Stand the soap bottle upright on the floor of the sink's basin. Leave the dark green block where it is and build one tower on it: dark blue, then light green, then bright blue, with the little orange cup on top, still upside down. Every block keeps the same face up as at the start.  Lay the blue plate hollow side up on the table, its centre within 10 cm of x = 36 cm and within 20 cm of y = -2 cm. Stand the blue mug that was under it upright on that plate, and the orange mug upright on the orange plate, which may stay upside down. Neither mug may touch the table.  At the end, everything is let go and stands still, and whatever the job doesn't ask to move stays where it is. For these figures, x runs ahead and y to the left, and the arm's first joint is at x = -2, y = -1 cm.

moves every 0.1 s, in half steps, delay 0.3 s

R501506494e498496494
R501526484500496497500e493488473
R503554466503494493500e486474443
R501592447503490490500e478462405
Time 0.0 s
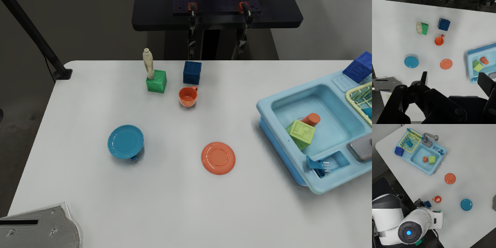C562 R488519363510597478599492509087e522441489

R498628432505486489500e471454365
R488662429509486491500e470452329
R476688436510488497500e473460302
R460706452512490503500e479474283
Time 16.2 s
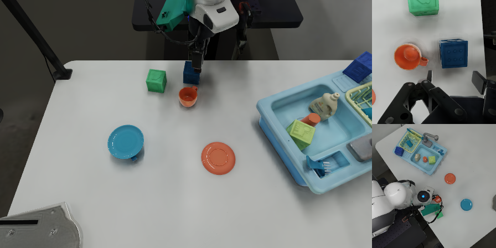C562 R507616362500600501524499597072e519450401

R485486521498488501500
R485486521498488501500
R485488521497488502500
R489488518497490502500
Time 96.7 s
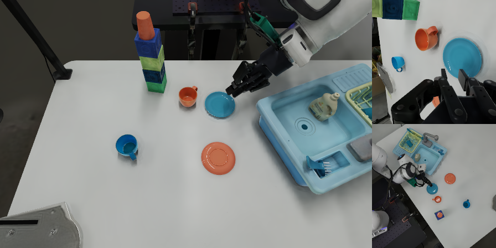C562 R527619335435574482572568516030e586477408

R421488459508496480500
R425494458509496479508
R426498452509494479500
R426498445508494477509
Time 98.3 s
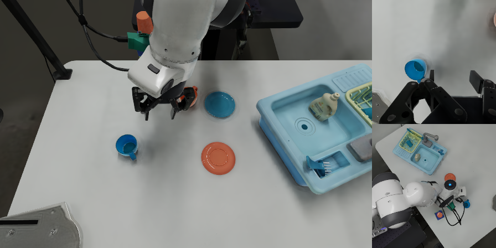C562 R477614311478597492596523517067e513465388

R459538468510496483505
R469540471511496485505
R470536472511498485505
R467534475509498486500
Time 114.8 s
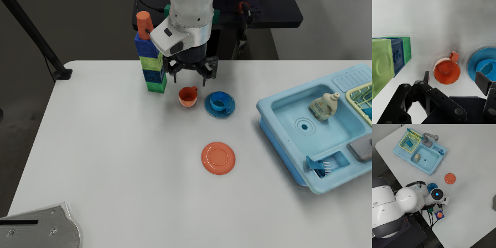C562 R500620344500600502599500483080e512456395

R491538477
R492536479
R492536479
R491538481
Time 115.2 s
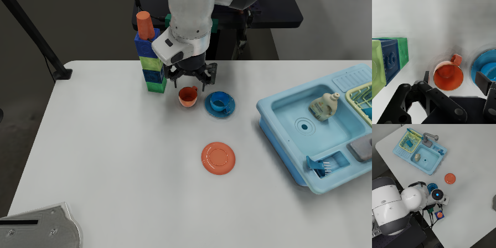C562 R500625344501600503599500483080e511461391

R491536481
R491532481
R491526481
R491522481494498502492
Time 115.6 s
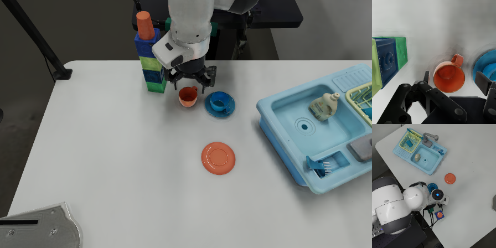C562 R500627343501600502599500483080e511462390

R491520481494498502492
R493518483494500502486
R493518487496500501492
R494514492498500501487
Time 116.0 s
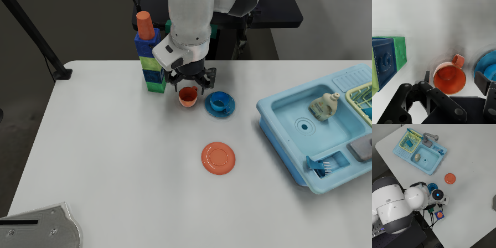C562 R500629343500600502599500483075e510464389

R495508496498500501494
R496502498500500500490
R497498500500500500495
R498498501500500500460
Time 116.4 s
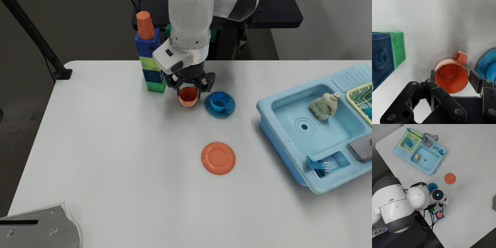C562 R499631341500600500599500484060e510466388

R498498501500500500460
R500498503500500500460
R500498503500500500460
hold
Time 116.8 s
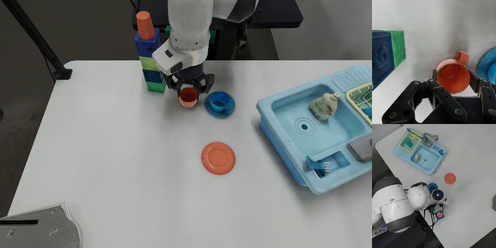C562 R499631341500600500599500484057e510466387

hold
R502480496
R506460491
R517434465
R529410442
R541410431
R549418425
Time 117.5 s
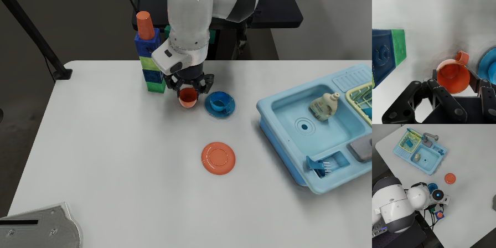C562 R499630340499600499599500484057e510465388

R552440428
R550458429506500498490
R550476429506502498490
R549486425506502498490
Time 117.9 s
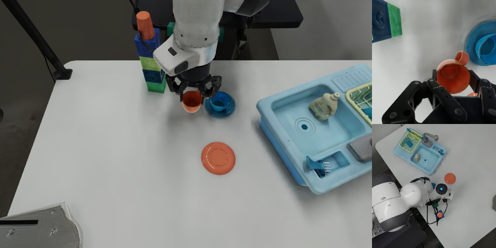C562 R502620328499600497599501484057e514461390

R550498422506502498490
R549508418506500498490
R549516418508500497490
R548522416508500497490
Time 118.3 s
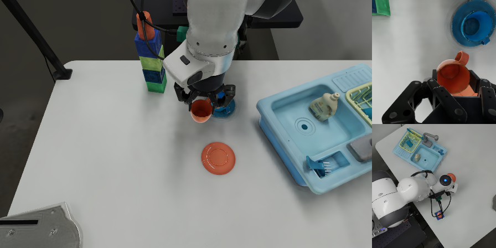C562 R508615317498600497599501484057e518461390

R547528419505502496490
R546532424505502496490
R541530441505502496490e524552465
R534534455506502495490e522550469
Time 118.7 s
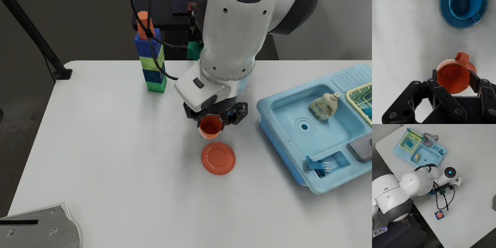C562 R513616305498600498599501484057e521466385

R530534466506502495490
R526532474506500498490
R522528479506500498490
R521524485505500496490
